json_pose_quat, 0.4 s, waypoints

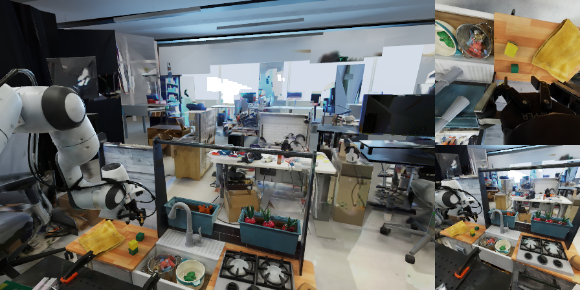R 618 207 224, 29 5 -96, -20 98 0, 68. Camera -38 -477 840, 90 36 -26, 37 -93 0
{"arm": {"position": [0.618, 0.207, 0.224], "rotation": [0.148, -0.100, 0.984, 0.013], "gripper": 0.068}}

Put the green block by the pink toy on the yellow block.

{"arm": {"position": [0.650, 0.214, 0.139], "rotation": [0.068, -0.074, 0.995, 0.004]}}
